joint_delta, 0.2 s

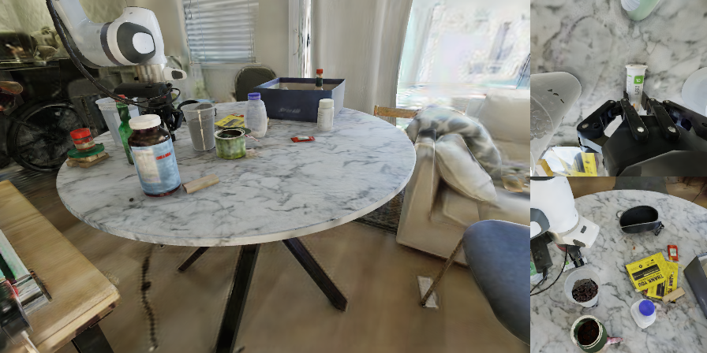R joints -9 25 16 -131 -16 155 0, 518 87 18, 0 0 -100, -35 94 0, 29. Camera 82 -643 284, 69 55 -47, 60 -80 -4

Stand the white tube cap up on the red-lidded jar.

R496499505500503494496484
